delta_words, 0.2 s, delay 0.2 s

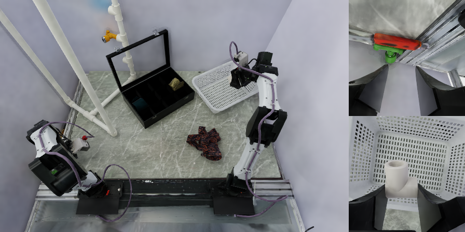R 329 773 664, -43 68 60, 78 -5 62, 47. L -511 881 252, -6 98 -17, 56 -11 -82, 48. Camera 969, 1 86 50, 100 -2 0

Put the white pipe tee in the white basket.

R right 26 down 48 away 30 tipnear 11 cw 6 tipright 5 close 44 L left 62 down 26 near 18 tipnear 10 cw 5 tipleft 5 open 1
